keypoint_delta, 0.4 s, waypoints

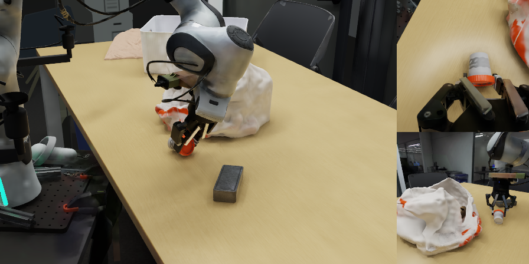R -31 563 1201, -35 88 32, 72 3 70, 51. Camera 591, 0 40 92, 100 0 0

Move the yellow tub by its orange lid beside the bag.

R508503500529500535472495480
